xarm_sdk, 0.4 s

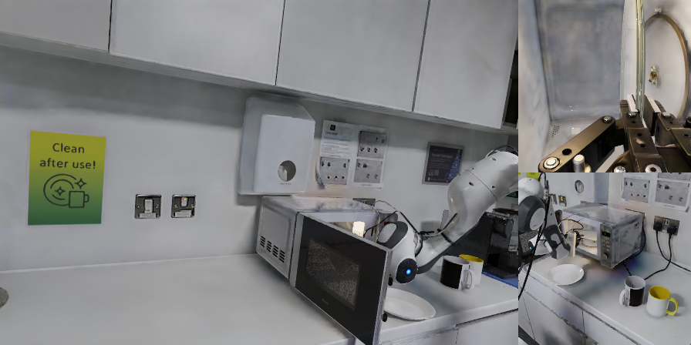R 719 168 108, 98 -8 -18, -18 2 -98, 12. Camera -121 975 474, 86 -50 -10, -49 -87 11
arm.set_servo_cartesian([719.0, 168.4, 108.3, -100.2, 0.4, -94.6])
arm.set_gripper_position(117)

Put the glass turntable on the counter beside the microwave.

arm.set_servo_cartesian([713.0, 169.8, 115.7, -98.1, 0.2, -94.7])
arm.set_gripper_position(0)
